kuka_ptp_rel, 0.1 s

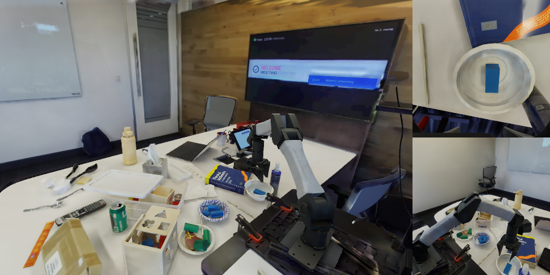R joints -37 147 120 -67 3 -45, 328 -292 141, -9 1 -100, 15 -99 -2, 60. Camera -91 567 678, 66 -67 -34, -70 -71 4

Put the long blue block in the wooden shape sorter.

PTP_REL {A1 -0.04, A2 -0.02, A3 -0.08, A4 -0.01, A5 0.01, A6 -0.02}
GRIP(60.0)
